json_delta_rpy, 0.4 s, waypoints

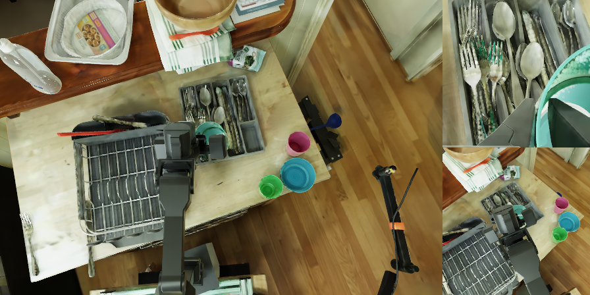R 347 -149 262, 61 -38 -70, -35 -92 19, 5. Camera 62 -118 1086, 27 -10 -96, -33 -94 0

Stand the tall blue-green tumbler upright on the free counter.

{"arm": {"position": {"x": 103.0, "y": 182.2, "z": 88.3}, "rotation": {"roll": -2.0, "pitch": -10.9, "yaw": 29.6}, "grip": 0.00}}
